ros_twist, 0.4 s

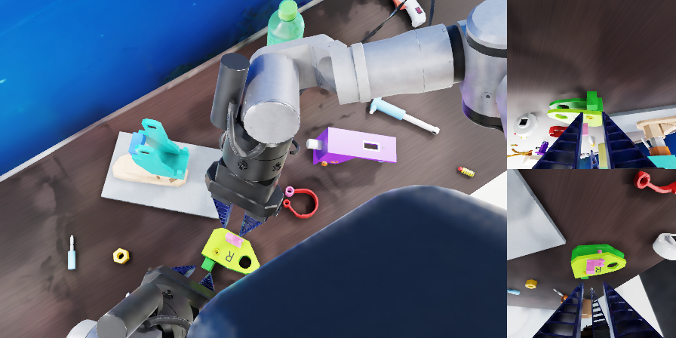R 274 -42 83, -23 35 -91, -85 -52 1, 29. L 241 47 53, 22 -36 -91, 85 52 0, 27. Camera 136 6 878, 25 -15 -96, -52 -85 0

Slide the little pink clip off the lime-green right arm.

right_twist: {linear: {x: 0.000, y: 0.000, z: 0.000}, angular: {x: 0.00, y: 0.00, z: 0.00}}
right_gripper: {position: 0.027}
left_twist: {linear: {x: 0.010, y: -0.017, z: -0.041}, angular: {x: 0.00, y: 0.00, z: 0.00}}
left_gripper: {position: 0.027}
